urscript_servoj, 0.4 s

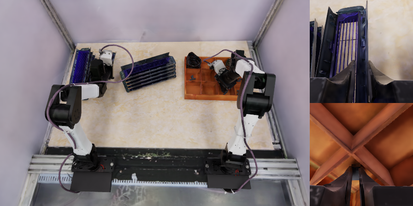R joints -7 117 83 -43 -15 -50, 405 -342 22, 22 24 -95, 70 -72 -1, 11. L joints -5 105 51 33 -4 8, 498 276 97, 93 -2 -36, -8 -98 -15, 18. Camera -184 -40 956, 48 6 -88, 3 -100 -6
servoj([-0.1298, 2.0369, 1.4426, -0.7583, -0.2614, -0.8797]) # right
rq_move(223) # right
servoj([-0.0879, 1.8259, 0.8952, 0.5782, -0.0634, 0.1448]) # left
rq_move(202) # left

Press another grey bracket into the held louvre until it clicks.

servoj([-0.1298, 2.0369, 1.4428, -0.7591, -0.2639, -0.8797]) # right
rq_move(240) # right
servoj([-0.0775, 1.5431, 0.8494, 0.3930, 0.0432, 0.1976]) # left
rq_move(255) # left
